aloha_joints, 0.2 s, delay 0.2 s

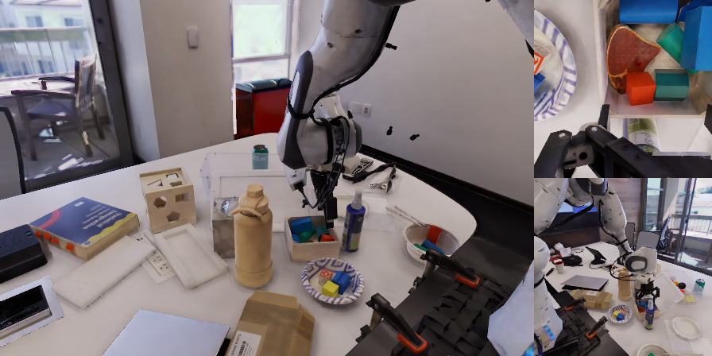R joints 17 45 -25 -123 32 157 92, 502 -133 100, -8 -8 -99, 81 -59 -2, 85. Camera 35 516 639, 65 -60 -47, -67 -75 2
[0.289, 0.790, -0.436, -2.141, 0.558, 2.743, 1.607, 0.97]

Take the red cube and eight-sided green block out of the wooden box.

[0.203, 0.940, -0.350, -2.032, 0.602, 2.823, 1.567, 0.96]
